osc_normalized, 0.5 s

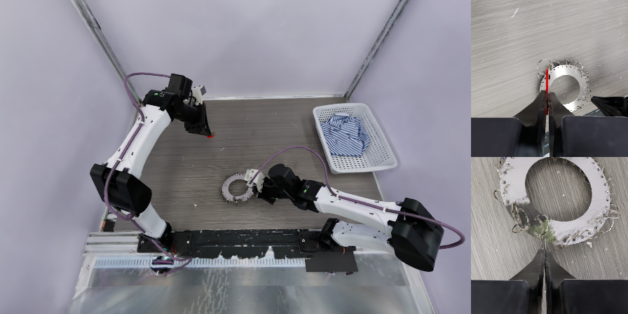R 165 -47 77, 26 71 -66, 96 -28 7, 2. L 353 131 231, 36 -43 -83, -17 -90 39, 3. Camera -112 15 856, 49 2 -87, 0 -100 -3

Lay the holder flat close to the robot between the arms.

[0.016, 0.013, -0.012, 0.003, -0.014, 0.000, 1.00, -0.003, 0.001, -0.001, 0.000, 0.000, 0.000, 1.00]
